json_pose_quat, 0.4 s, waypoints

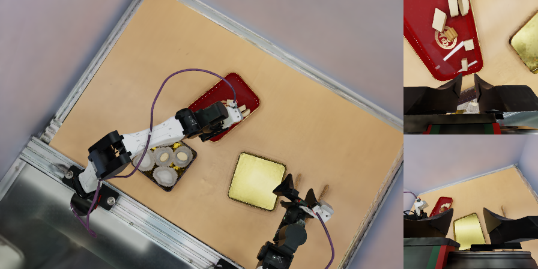R 361 -277 235, 98 6 -20, -2 -94 -34, 81. L 388 57 66, 33 -26 -91, -56 -83 3, 33. Camera 183 -42 1485, 12 8 -99, 52 -85 0
{"right": {"position": [0.361, -0.277, 0.235], "rotation": [0.128, -0.766, 0.114, -0.619], "gripper": 0.081}, "left": {"position": [0.388, 0.057, 0.066], "rotation": [0.077, 0.935, -0.284, 0.200], "gripper": 0.033}}

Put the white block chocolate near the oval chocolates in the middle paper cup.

{"right": {"rotation": [0.128, -0.766, 0.114, -0.620]}, "left": {"position": [0.402, 0.058, 0.068], "rotation": [0.067, 0.933, -0.273, 0.224]}}
